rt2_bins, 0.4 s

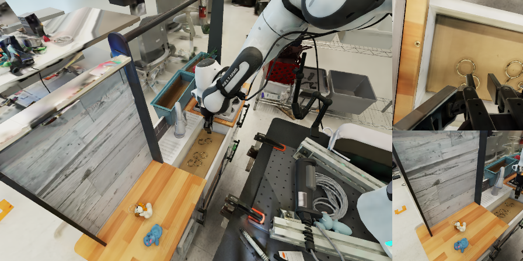R 589 -192 119, -10 -2 -100, -33 94 1, 23. Camera 313 379 807, 35 -57 -74, -85 -53 0

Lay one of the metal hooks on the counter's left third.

0 129 131 105 127 130 124 188
